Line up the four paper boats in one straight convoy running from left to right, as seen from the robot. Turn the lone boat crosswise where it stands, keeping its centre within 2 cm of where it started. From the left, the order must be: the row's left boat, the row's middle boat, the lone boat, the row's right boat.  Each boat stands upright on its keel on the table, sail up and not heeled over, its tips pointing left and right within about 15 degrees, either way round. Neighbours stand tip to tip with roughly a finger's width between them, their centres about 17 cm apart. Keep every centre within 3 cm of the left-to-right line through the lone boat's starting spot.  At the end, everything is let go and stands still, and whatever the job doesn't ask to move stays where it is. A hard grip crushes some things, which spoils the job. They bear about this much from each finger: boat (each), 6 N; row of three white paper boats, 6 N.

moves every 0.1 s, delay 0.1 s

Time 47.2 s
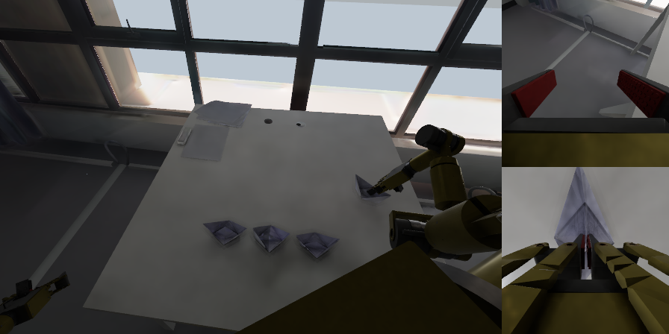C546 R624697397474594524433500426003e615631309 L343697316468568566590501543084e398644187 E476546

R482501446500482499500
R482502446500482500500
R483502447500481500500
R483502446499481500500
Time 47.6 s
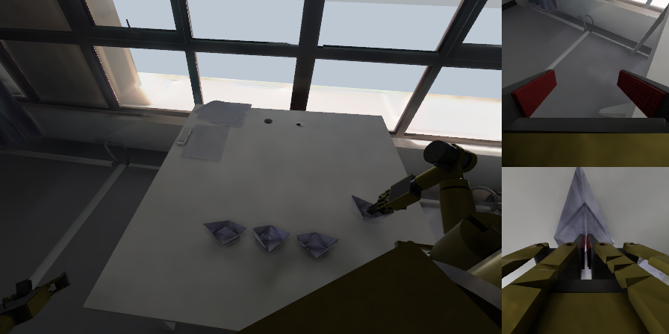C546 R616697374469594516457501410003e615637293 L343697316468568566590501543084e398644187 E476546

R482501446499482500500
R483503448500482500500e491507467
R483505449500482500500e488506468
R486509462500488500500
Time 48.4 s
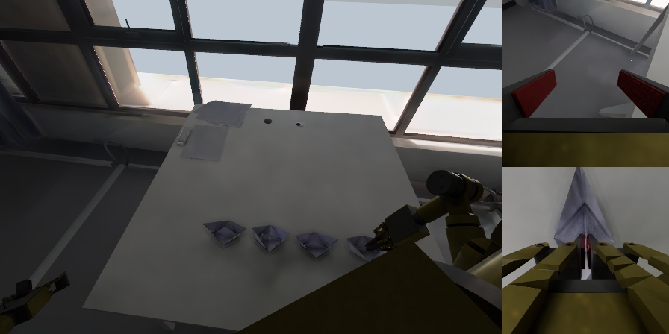C546 R606702344466594503492500400003e612640273 L343697316468568566590501543084e398644187 E476546

R500501499500500500524e493502501
R499500501500500500517
hold
hold
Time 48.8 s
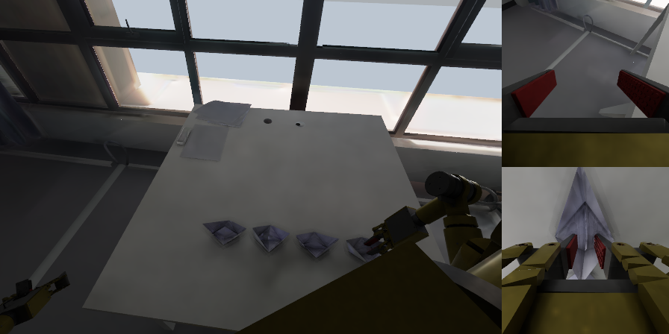C546 R606703344466594503493500400026e611641274 L343697316468568566590501543084e398644187 E476546

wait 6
R502494500
R504487499
R511475502
R516464506
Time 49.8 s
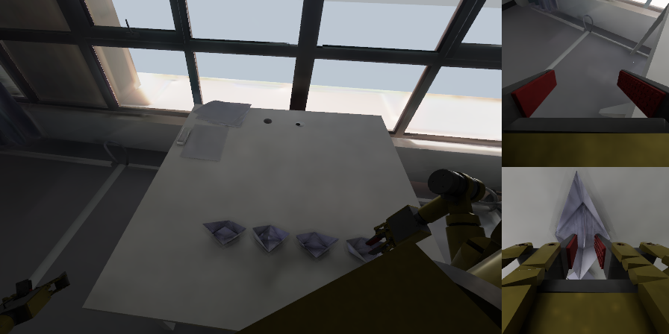C546 R607697343466594501493499400026e613640278 L343697316468568566590501543084e398644187 E476546

R523463521e511494537
R527465534e515489548
R524472539501500500540
R523478538501500500540
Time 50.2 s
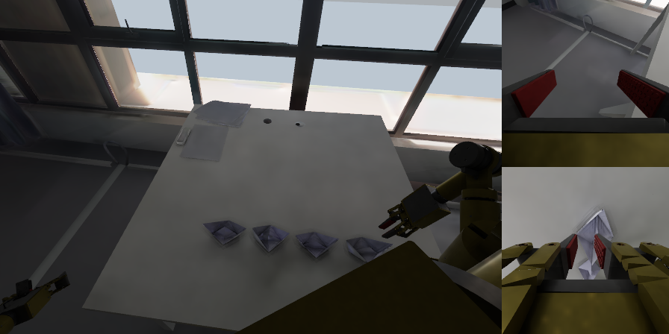C546 R617683355466594502493500400037e619636292 L343697316468568566590501543084e398644187 E476546

R516485526501500500540
R509491517501500500526
R504497508500500500514
R501499502500500500506
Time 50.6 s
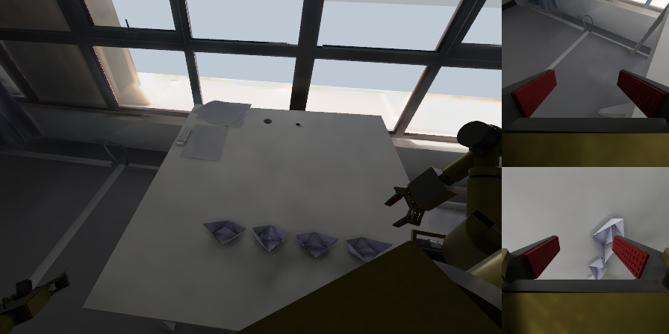C546 R622678363466594503492500400080e624631300 L343697316468568566590501543084e398644187 E476546

hold
hold
hold
hold
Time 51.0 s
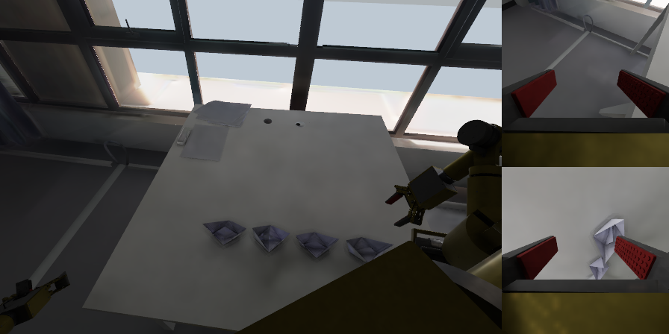C546 R622678363466594502492500400081e624631301 L343697316468568566590501543084e398644187 E476546

hold
hold
hold
hold
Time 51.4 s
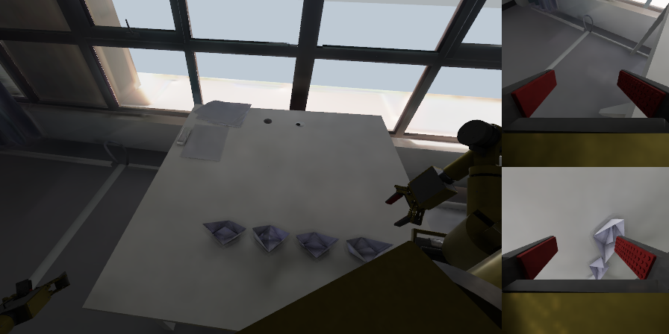C546 R622678363466594503492500400081e624631301 L343697316468568566590501543084e398644187 E476546

hold
hold
hold
hold
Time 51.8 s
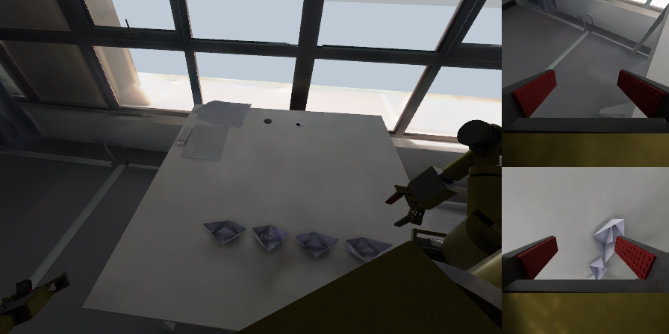C546 R622678363466594503492500400081e624631301 L343697316468568566590501543084e398644187 E476546

done
